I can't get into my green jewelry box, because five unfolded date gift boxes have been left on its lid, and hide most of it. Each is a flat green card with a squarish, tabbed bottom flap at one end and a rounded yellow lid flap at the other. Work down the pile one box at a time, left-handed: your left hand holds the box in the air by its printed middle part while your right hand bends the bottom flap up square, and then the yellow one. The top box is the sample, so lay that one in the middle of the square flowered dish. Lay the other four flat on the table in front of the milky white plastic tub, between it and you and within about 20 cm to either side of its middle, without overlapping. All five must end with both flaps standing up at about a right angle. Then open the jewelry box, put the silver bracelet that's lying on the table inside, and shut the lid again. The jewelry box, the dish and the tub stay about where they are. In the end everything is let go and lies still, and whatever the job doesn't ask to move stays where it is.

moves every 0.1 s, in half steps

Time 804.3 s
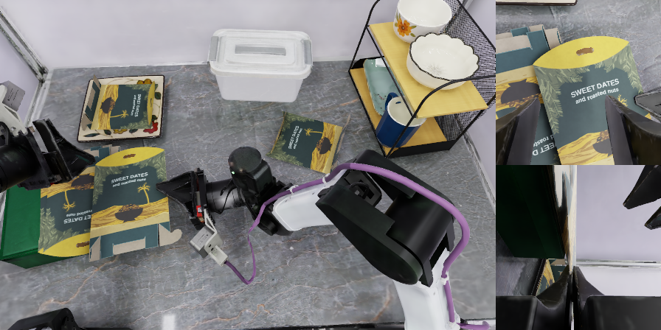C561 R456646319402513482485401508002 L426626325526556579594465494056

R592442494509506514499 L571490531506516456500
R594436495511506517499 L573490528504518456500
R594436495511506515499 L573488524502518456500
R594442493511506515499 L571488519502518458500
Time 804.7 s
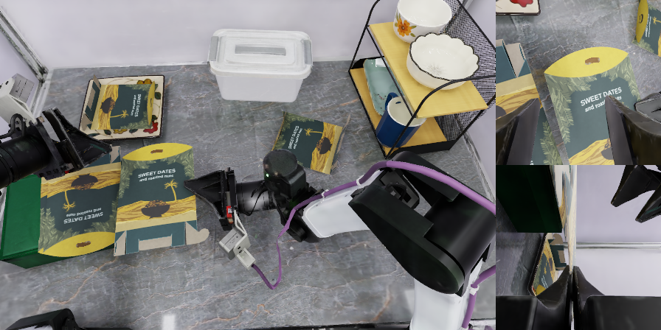C561 R470642319401511488488401509002 L433625330539550578585449490056

R592440492511506513499 L571490513500520456500
R595440491509506512499 L572488509498522456500
R589442488510504510499 L570488507498522458500
R589436488510504510499 L570488503496522460500
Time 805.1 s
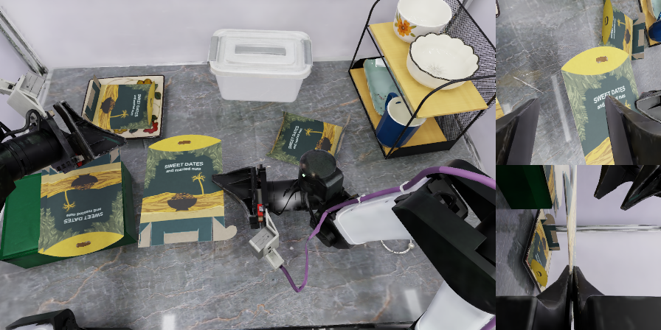C561 R483637320400508494491401508002 L440625333552543574574434486056

R587436488508504510499 L570488497494524460500
R585442486506504508499 L566488495494524462500
R587446484504504506499 L565488491492526462500
R587454482502502504499 L565490485490528461500
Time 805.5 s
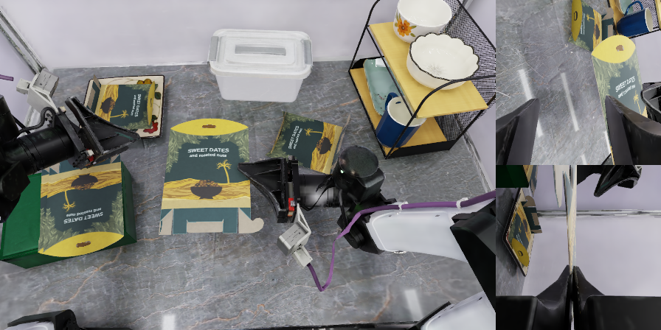C561 R496627321400503500497400504002 L447624334564536568561423483056

R583462480498502502499 L563490483490528461500
R557482481 L567490475486532459500
R529500479494496498499 L570490469484534457500
R511516481492494498499 L572488461480538457500
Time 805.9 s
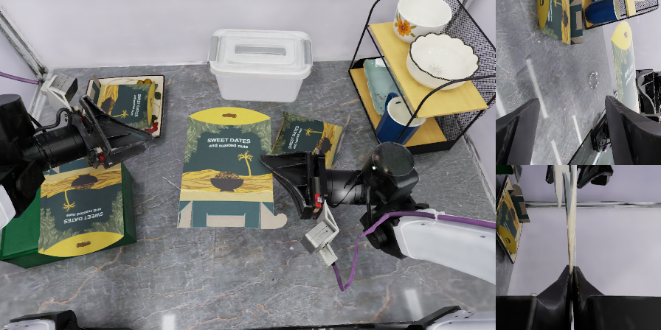C561 R504621320400501502499400502002 L454623333574529560547414483056

R509520484492496498499 L570490455478542457500
R509516486494498498499 L565488449476544459500
R509514488 L561490445474546459500
R508510490 L555492437472548463500
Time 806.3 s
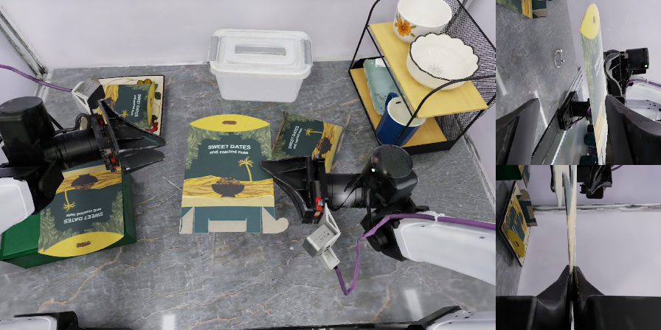C561 R504623319400503500497400506002 L462623328589518543525404488056

R506502494 L551494432470548464500
R504496496 L551494434473550471500
R502494498 L547494440477548475500
L540492450483540481500
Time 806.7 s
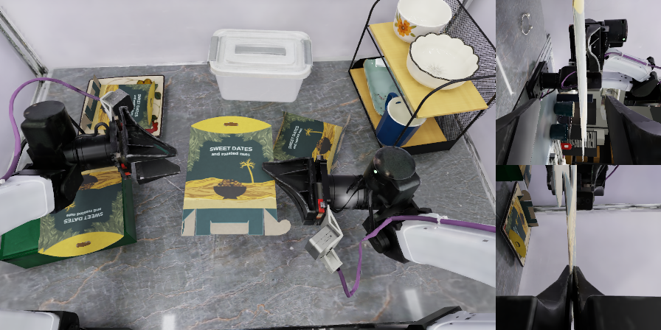C561 R505623318400503500497400506002 L469623323597510523511401498056

L534492462491534486500
L530492469494528490500
L529496473496524492500
L527496477496522492500
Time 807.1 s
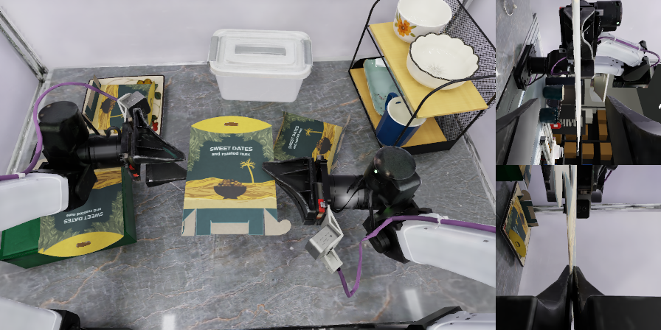C561 R505623318400503500497400506002 L472623320599505513506400500056

L525494481498520492500
L525494483498520494500
L525494483500518494500
L519492485500516496500
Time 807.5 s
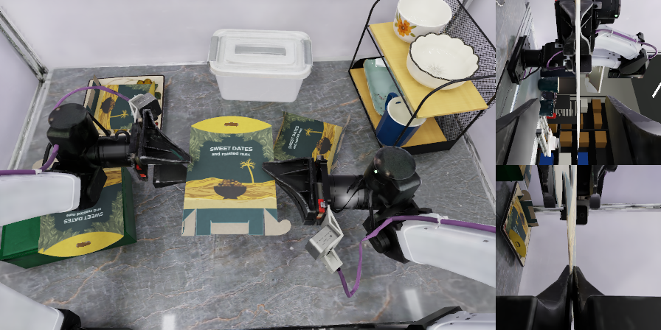C561 R505623318400503500497400506002 L475623320600503507503400501056

L513490489502512496500
L506490490502510498500
L506492490502508498500
L506494492500508500500
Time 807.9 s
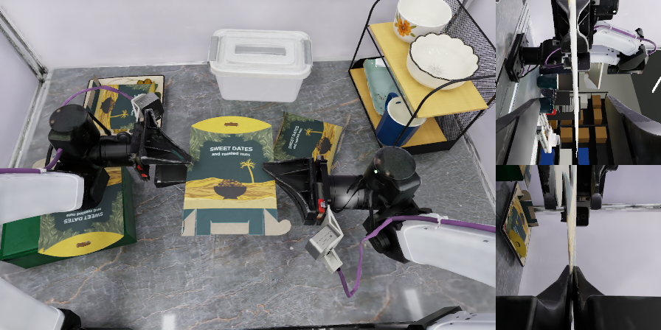C561 R505623318400503500497400506002 L476623319600502505502400500056

L506494492500508500500
L506496494500506500500
L504498496
L502498500
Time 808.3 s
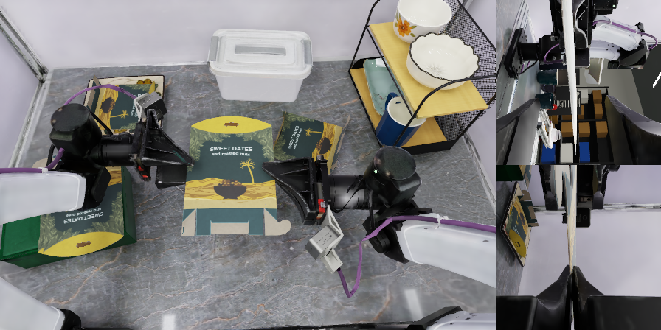C561 R505623318400503500497400506002 L476622318600501502501400499056

hold
hold
hold
hold
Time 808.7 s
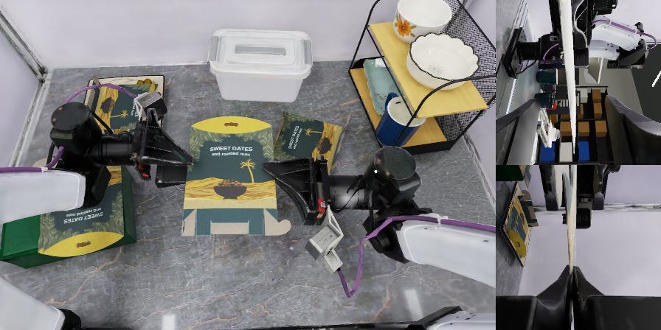C561 R505623318400503500497400506002 L476622318600502502502400500056

hold
hold
hold
L504502500500500500460
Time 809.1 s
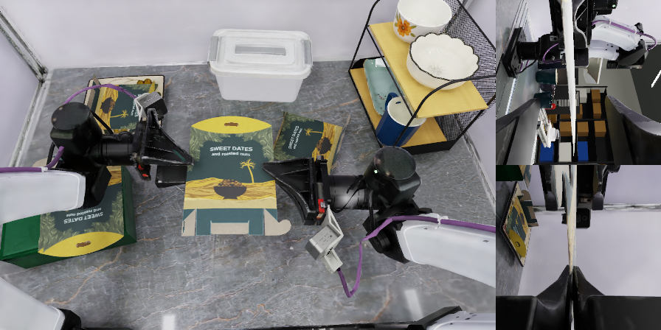C561 R505623318400503500497400506002 L476622318600502502502400500050

L508502500500500500460
L508502500500500500460
L506502502500498500482
L504502504500498500489
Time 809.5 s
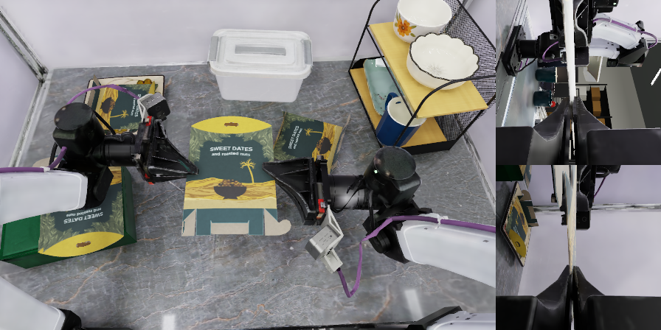C561 R505623318400503500497400506002 L477622318600502501502400500001

L502500506
L502500506
L502500506
L502500506
L502500504
hold
R498500500500500500540
R498500500500500500540
R498500494492498500540
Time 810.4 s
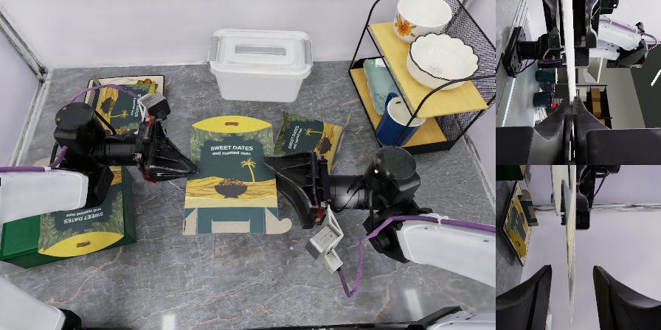C561 R505623318400503500497400506041 L477622318600502502502400500001

R497500488486498499540
R497498478472498501540
R496498468458498500527
R496498462446498501506
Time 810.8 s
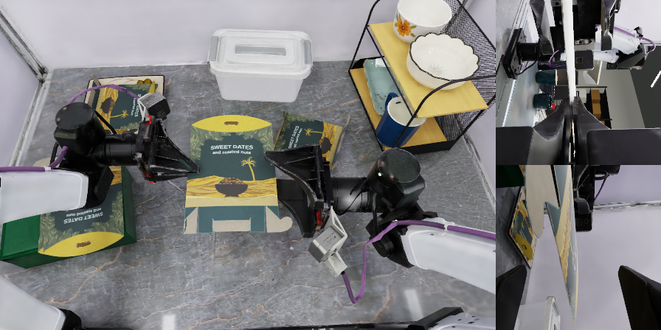C561 R506622316400502500498401512083 L478622318600502502502400501001

R494502460440498499500
R494508462434500499500
R496512464432500499500
R496512462430500499500
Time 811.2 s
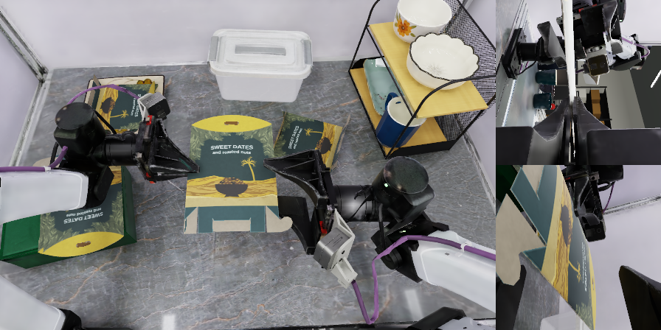C561 R505621310400501497498406534084 L478622318600502502502400501001

R496512464430500497500
R496510464434500497500
R496510468440500497500
R495514474446502497500
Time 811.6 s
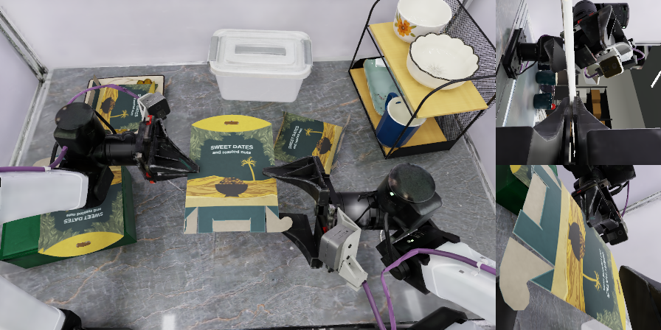C561 R505620305400500496497418557084 L478622318600502502502400500001

R497516484458502496500
R497514486462502498500
R497510484464502498500
R497508480462500498500
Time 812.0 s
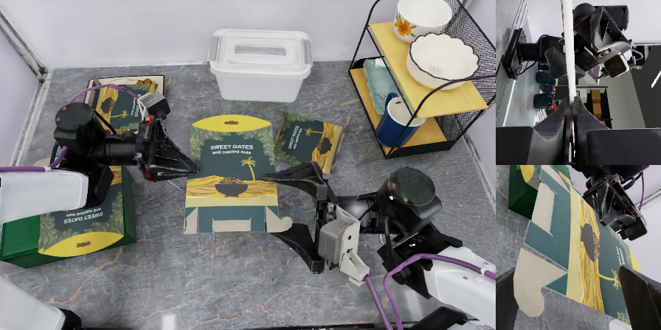C561 R504622302400501496497429571084 L478622318600502502502400500001

R497504478464500498500
R497504484472500499500
R496506490478502499500
R496508496484502499500
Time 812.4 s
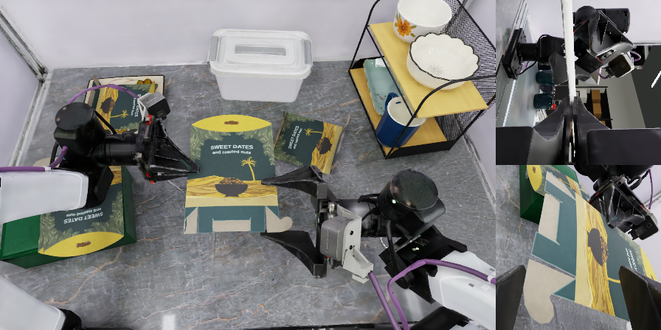C561 R504622300400500496497436577084 L478622318600502502502400500001

R498506498488502499500
R498504498490500500500
R498504498492500500500
R498504498
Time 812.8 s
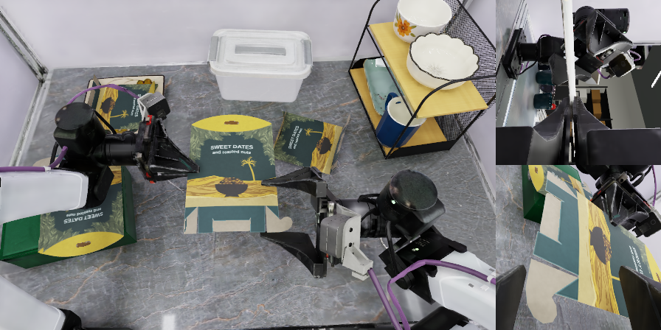C561 R504622300400500496497439579084 L478622318600502502502400500001

hold
hold
hold
hold
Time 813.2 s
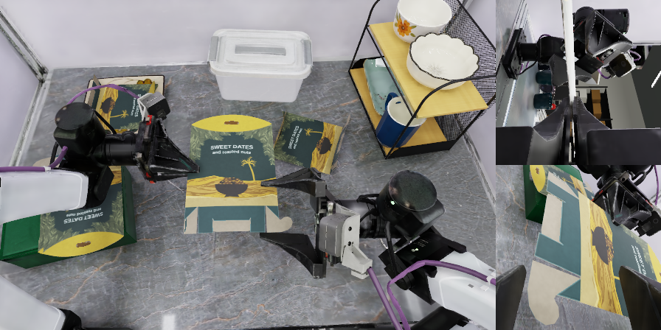C561 R504623299400500496497440580084 L478622318600502502502400500001

hold
R500488508486498501500
R501476516470498501500
R501466524456496502500
R500448532452494504500
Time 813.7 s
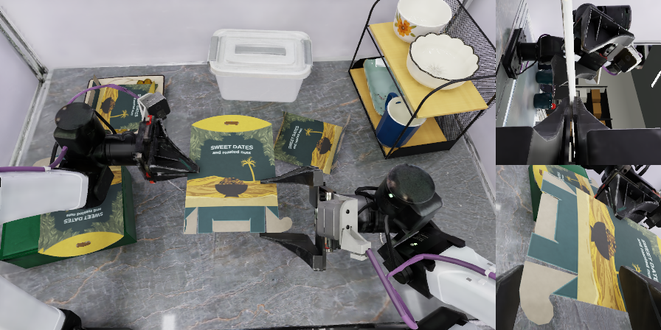C561 R504622301400500497497452588084 L478622318600502502502400500001

R500446532448494503500
R501452528446494503500
R500458534448496501500
R502464540448498501500
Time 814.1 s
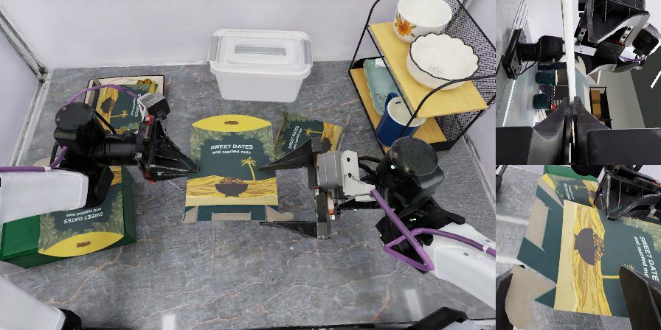C561 R504618305400498494495477597084 L478622318600502502502400500001

R502472544452498502500
R502478542454498500500
R502476536464496502500
R503472528476496503500
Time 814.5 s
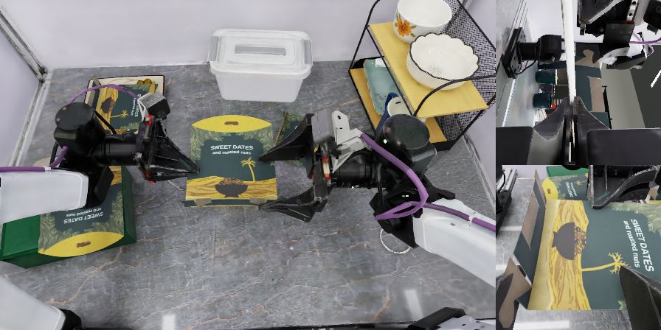C561 R504619311400498497496503600084 L477622318600502502502400500001

R503472518488496503500
R502470510498496504500
R502464502504496504500
R502462496508496504500
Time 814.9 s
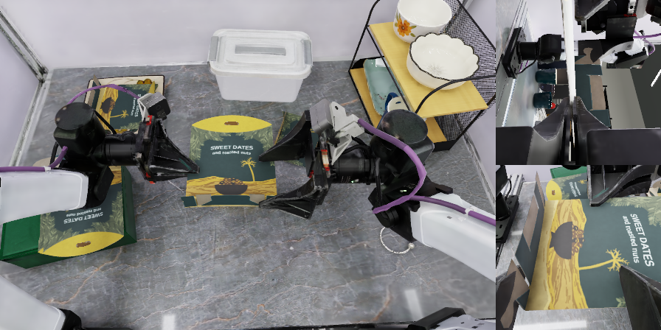C561 R504619312400498497496511599084 L477622318600502502502400500001

R502450490504496504500
R503438482500496504500
R502428494490496504500
R500424510480496503500
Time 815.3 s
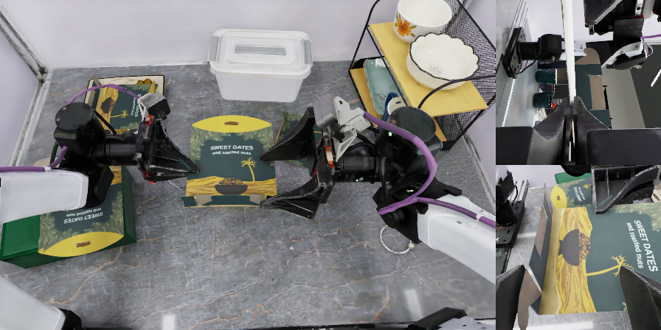C561 R504614311400497497496515599084 L477622318600502502502400500001

R496444544470496503500
R493468566462496500500
R494494588458496498500
R494498592460496500500
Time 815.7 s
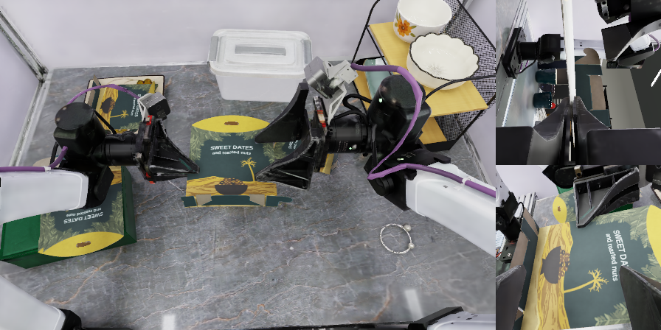C561 R502611319400497497496532595084 L477622318600502502502400500001

R497486568474496503500
R497480566480496503500
R497478570482494505500
R497474566488494505500
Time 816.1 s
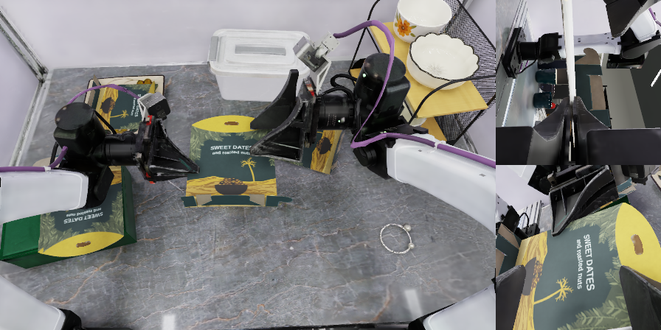C561 R500614331400497498497550586084 L477622318600502502502400500001

R499490570484496503500
R499496568482496503500
R493506560486496503500
R494522548486496503500
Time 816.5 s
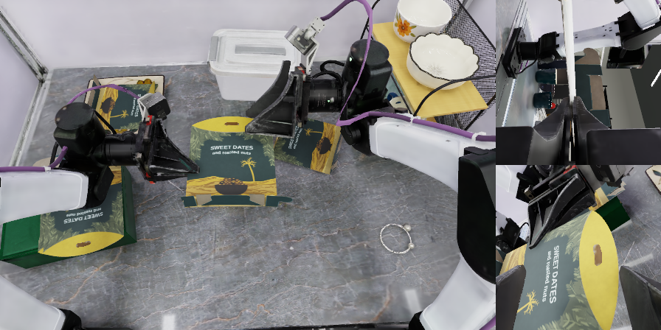C561 R498618341400497498497562578084 L477622318600502502502400500001

R495528518492496502500
R496522502500496504500
R499502486510496504500
R501498474516496505500
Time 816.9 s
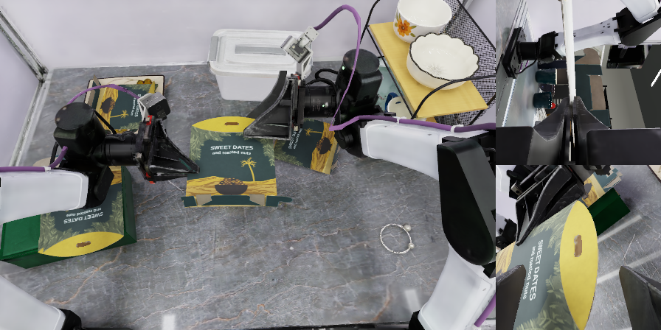C561 R497624342400497498497567574084 L477622318600502502502400500001

R503490472526498503500
R501474472538498504500
R501450476556498505500
R501434478570498505500
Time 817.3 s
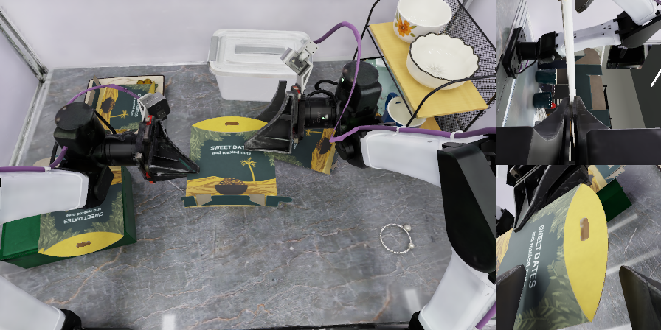C561 R498625338400497497496561579084 L477622318600502502502400500001

R503438480576500506500
R503450478574500506500
R503470476566500503500
R501478474558498503500
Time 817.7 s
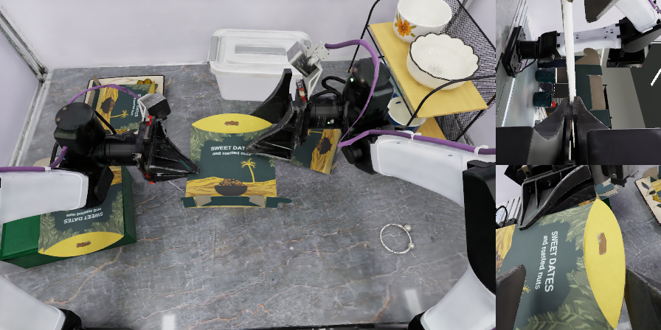C561 R498620336400496497496535593084 L477622318600502501502400500001

R501478474550498502500
R501478474544498502500
R501480472540496502500
R499482470538496502500
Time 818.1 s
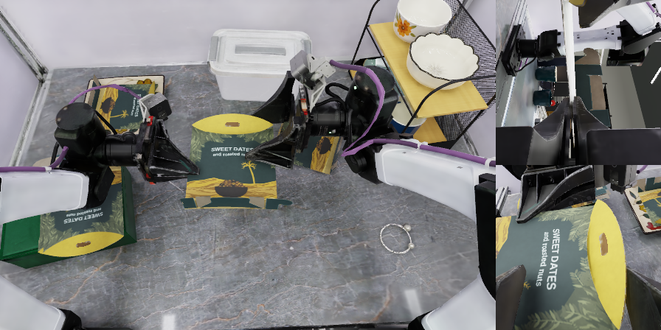C561 R498620334400497498497521598084 L478622317600502500502400500001

R499484470534496502500
R499484478528496501500
R501480486522496503500
R502478492518496503500
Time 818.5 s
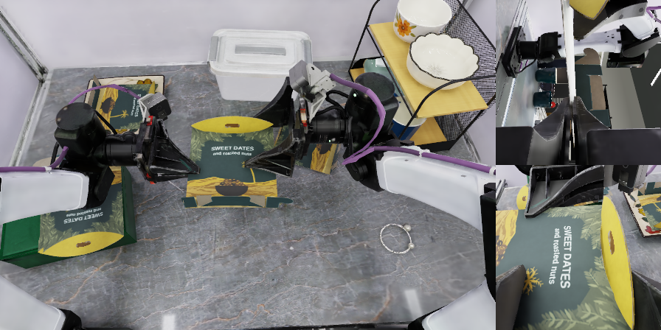C561 R498621331400497497496513599084 L478622318600502501502400500001

R502478492516496503500
R502478494514498503500
R502478494514498503500
R502480494512498503500
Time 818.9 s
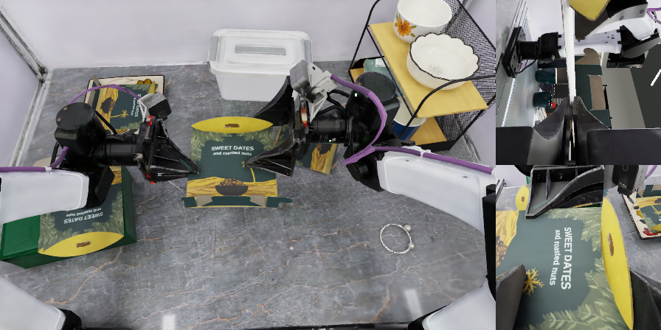C561 R498620331400497497496510599084 L478622318600502501502400500001

R502484494510498502500
R500492496506498500500
hold
hold
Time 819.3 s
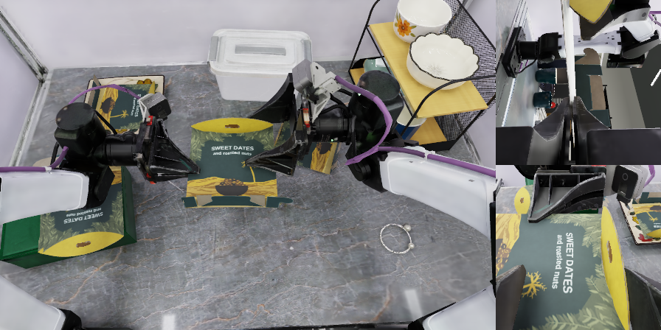C561 R498618330400497496496506600084 L478622318600502501502400500001

hold
hold
R500500496
R500500492
R500500492
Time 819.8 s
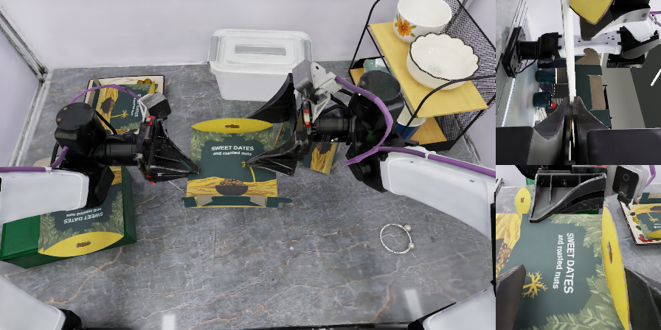C561 R498618330400497496495505600084 L478622318600502501502400500001

R500502492
R498504496
R498506498
R500506498
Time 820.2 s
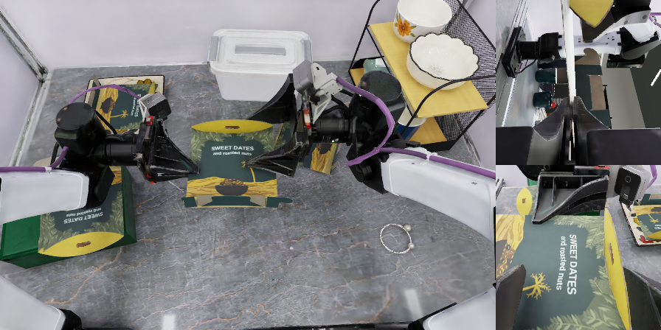C561 R498617329400496495495505600084 L478622318600502501502400500001

R500506498
R500506498
R500504500
hold
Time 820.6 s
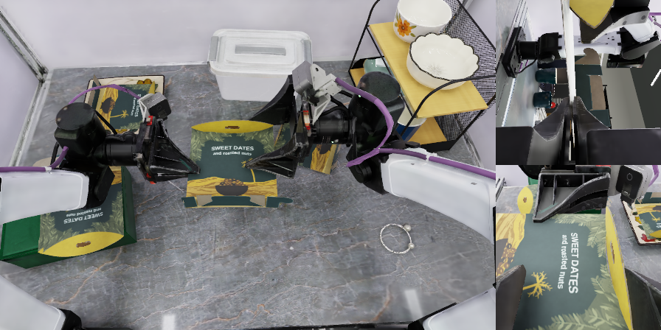C561 R498618329400497495495506600084 L478622318600502501502400500001

hold
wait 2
R502488508
R505476514498500502500
R513456519
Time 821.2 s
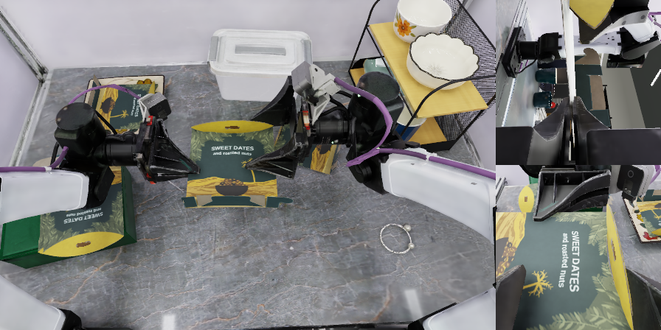C561 R498618329400497495495508600084 L478622318600502501502400500001

R519434523
R531412520502504500500 L500502502500498500499
R545400516502512498500 L500504504500496500499
R538420508502510496500 L500504504
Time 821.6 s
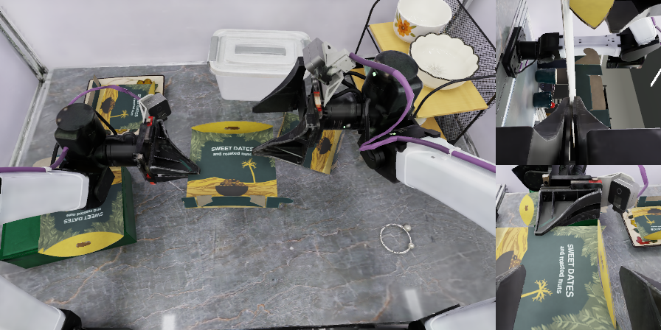C561 R502608330400497497497508600084 L478622318600502502502400501001

R544432504498516494500 L502508510498486504499
R550446506490522490500 L503512518498476506499
R556470509477524489500 L505522528494464508499
R556478511468526490500 L506530538492456510499
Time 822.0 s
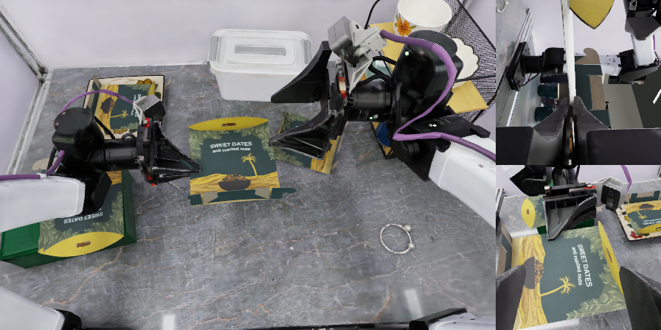C561 R509600328400501504504512599084 L478624320599504513504400502001

R548500510458524492500 L506538546487450511499
R544516510448522493500 L508540550487446513499
R542520508444522495500 L508536550489446513499
R542516504442522497500 L505534552491444514499
